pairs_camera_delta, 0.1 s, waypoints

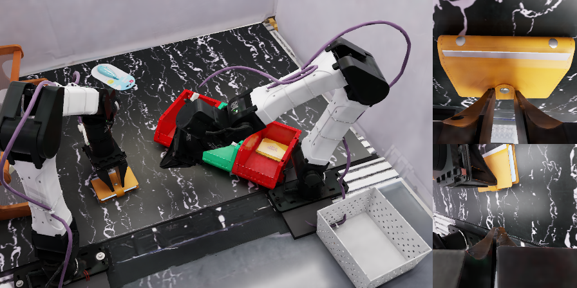R -119 41 1096, -69 17 71, 72 30 63, 0. L -256 97 1173, 3 74 67, 86 -36 36, 20. Camera 964, 0 -68 -74

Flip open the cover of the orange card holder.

R: position x=+1 y=+1 z=+0 rotation rx=-0.4 ry=+0.0 rz=+0.0 | L: position x=-3 y=-6 z=-3 rotation rx=+0.4 ry=-0.3 rz=+0.3 grip=-20
